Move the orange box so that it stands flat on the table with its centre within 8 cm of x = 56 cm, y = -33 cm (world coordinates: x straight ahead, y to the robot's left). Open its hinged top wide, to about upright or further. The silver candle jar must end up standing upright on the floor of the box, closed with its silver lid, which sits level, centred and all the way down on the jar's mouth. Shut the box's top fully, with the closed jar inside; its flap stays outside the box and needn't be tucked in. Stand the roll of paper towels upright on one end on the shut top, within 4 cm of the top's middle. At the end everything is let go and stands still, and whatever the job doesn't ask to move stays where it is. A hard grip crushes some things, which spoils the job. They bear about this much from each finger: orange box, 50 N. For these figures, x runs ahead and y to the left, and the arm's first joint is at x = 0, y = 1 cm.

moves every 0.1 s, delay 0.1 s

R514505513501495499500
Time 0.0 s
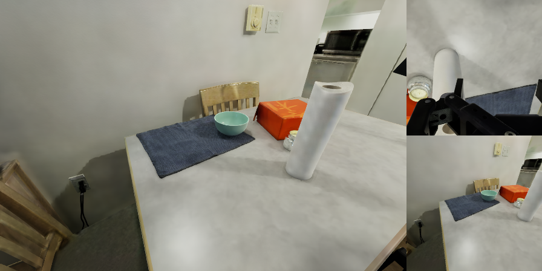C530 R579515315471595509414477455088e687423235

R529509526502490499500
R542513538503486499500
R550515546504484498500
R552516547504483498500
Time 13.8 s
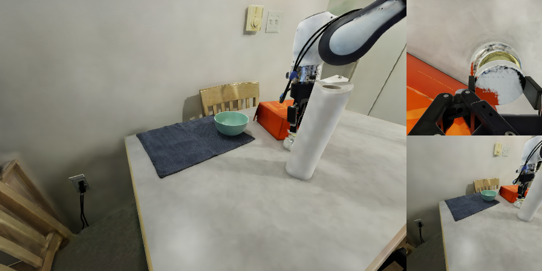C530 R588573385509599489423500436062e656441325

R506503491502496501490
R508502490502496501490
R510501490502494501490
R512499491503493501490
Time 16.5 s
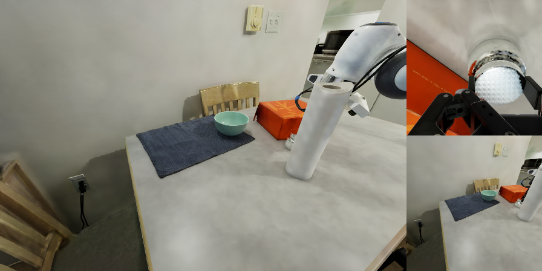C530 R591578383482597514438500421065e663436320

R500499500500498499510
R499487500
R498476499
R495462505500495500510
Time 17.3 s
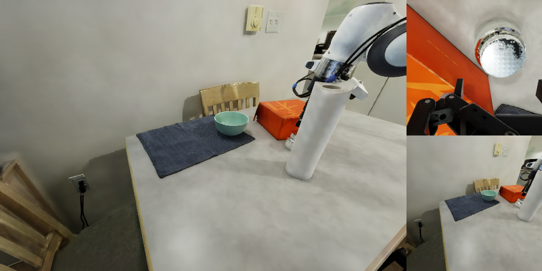C530 R589566388483598512445501417088e666434318

R477484534498475497500
R472489536497474499500
R469492537496473499500
R467493538496473499500
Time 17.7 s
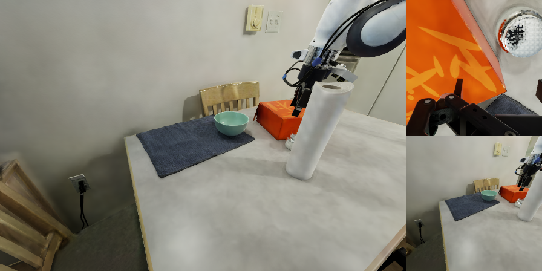C530 R585560398488599509466504406088e666437321

R466492539497473499500
R466491540497473499500
R467491542498473499500
R468491543498473499500
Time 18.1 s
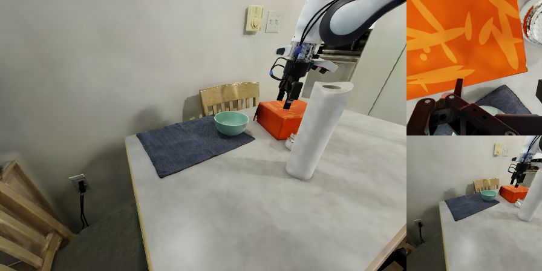C530 R578557408490599503491502400088e663446330

R469491545498473498500
R476495534499480499500
R483499524499488500500
R491503515500494501500
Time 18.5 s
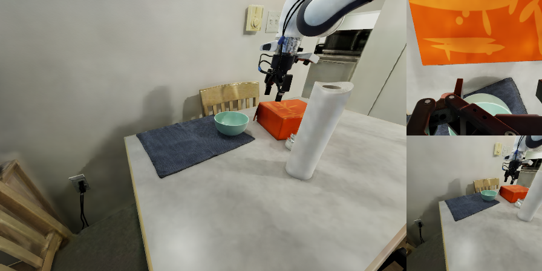C530 R570554417492600498513499401088e657456336

R496502511501496501500
R499500509501497501500
R499499507501497500500
R499498504
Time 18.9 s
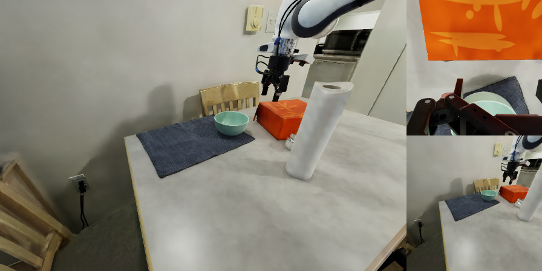C530 R569555419492600498516499401088e655459337

R498499502
hold
hold
hold
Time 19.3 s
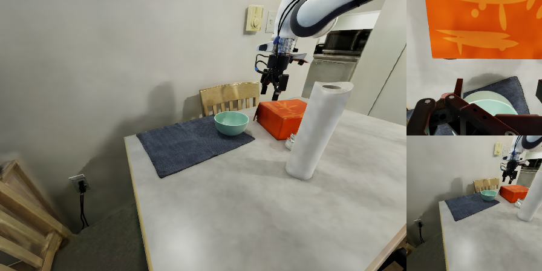C530 R569555420492600498517500402088e655460338

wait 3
R499514499
R496528499
R494538498
R491543499
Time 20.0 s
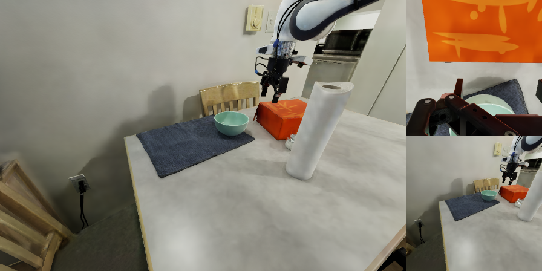C530 R569559420493600497518499402088e654461338

R490541500
R491536502502502502500
R499525505502503502500
R506515507502503502500
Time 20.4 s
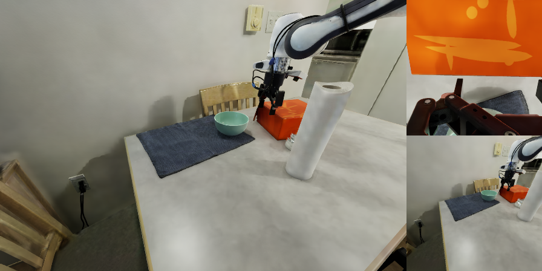C530 R568571419493600497520498402088e653467340

R515506508502504502500
R521501509502504502500
R537499511501505502500
R551499512501506502500
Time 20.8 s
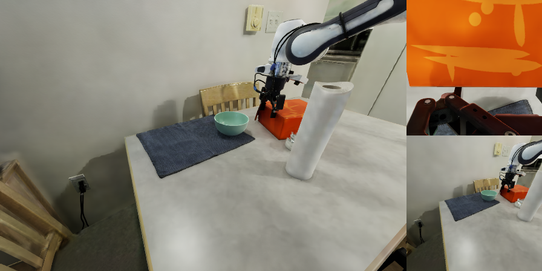C530 R572574421493600497517499402088e655468341

R561499511501506502500
R566497509501506502500
R567495505501505501500
R566493502501505501500
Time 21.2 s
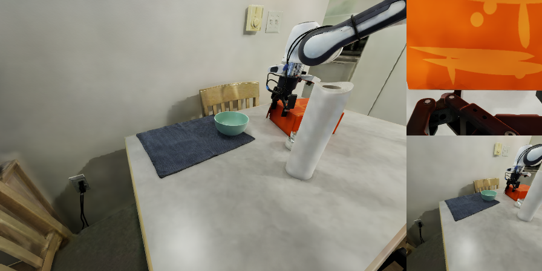C530 R589575428492600498511499401088e663467341

R564493500501505501500
R563493498501506501500
R564493496500505501500
R564493495500505501500
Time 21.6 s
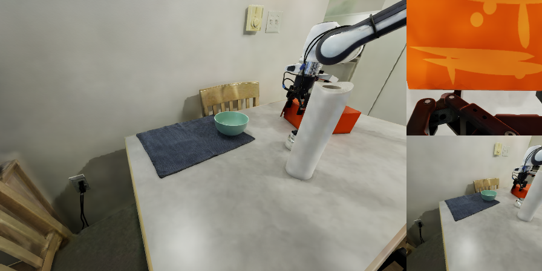C530 R608575431492600499506500400088e673464339

R564493493500504501500
R563493492500503502500
R561493490
R560493489
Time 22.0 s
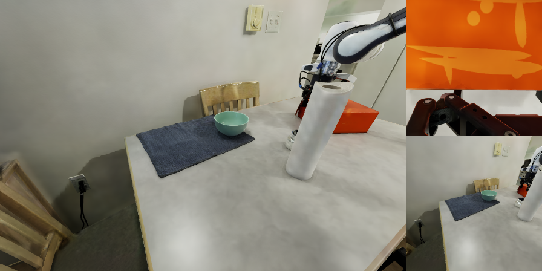C530 R628575433493600499502499400088e682462337

R548494488
R537494488
R519494488
R507493488
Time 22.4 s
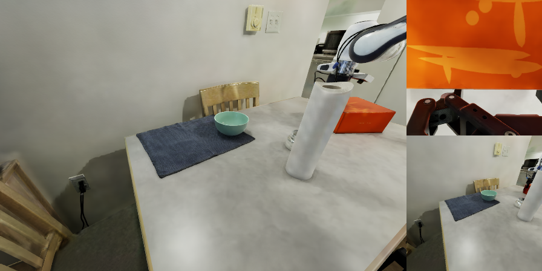C530 R643575433492600499502499400088e689460334

R492482489
R482472489
R479461497501501497492
R479454503501501492492
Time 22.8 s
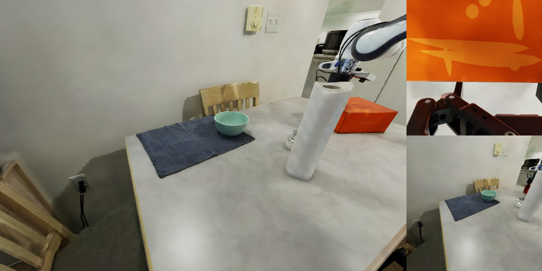C530 R642573433492600500503500400087e689459333

R482463514500502484495
R483474526500502479500
R486487536501502474500
R487495543502503473500
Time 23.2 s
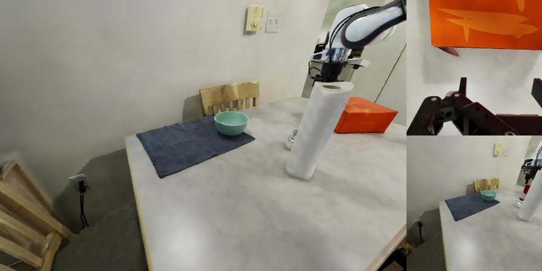C530 R638563437506600499504499400080e679457335

R486501547502503474500
R487506548502504476500
R490509539501504483500
R495511528501504491500
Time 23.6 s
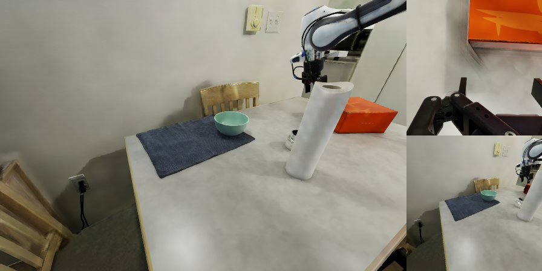C530 R633560448534594501505499400080e659467341

R501508520501504497500
R507505513
R508503508
R505503505
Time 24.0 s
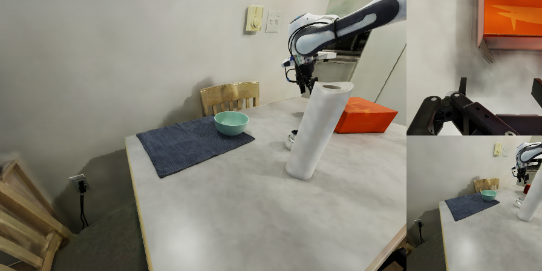C530 R632562453540592500502500400080e650478343

R501503502
R499504501
R498503500
R498502499e502498500
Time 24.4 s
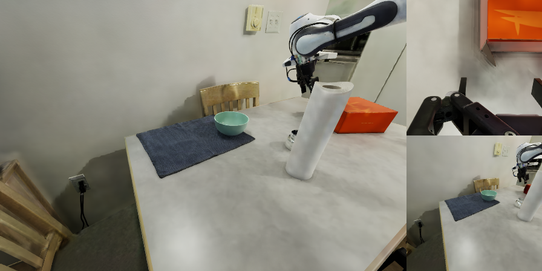C530 R633562454540592500501500400080e650480344

Re503496500
hold
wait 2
R506511505504500497500
R512523512508500493500
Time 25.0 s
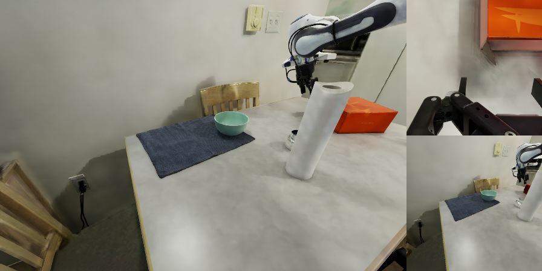C530 R633563454540592500501500400080e649481344

R517534514509500492500
R519542513509501493500
R519543510507501496500
R519540508505501498500
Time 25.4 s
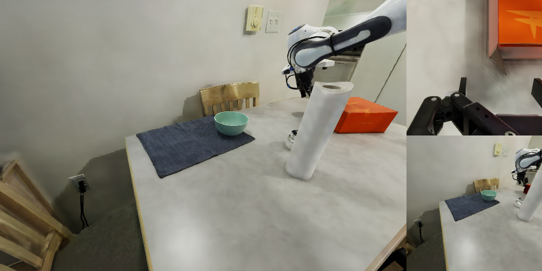C530 R637571457545589505502505400080e650485344

R517532507504501499500
R516526506503501500500
R511517506503501500500
R506509506503501500500
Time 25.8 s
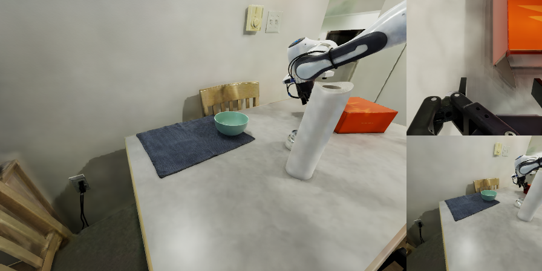C530 R642581457547588506502506400080e651489345

R503504506504501500500
R501502506504501500500
R501502505503501500460
R501502504503501500460
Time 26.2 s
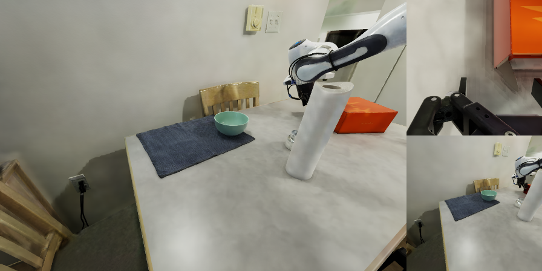C530 R643582458547588506502506400079e651490345

R502503504503500500460
R502503502502500500460
R501502500501500500460
R501502498500500500460
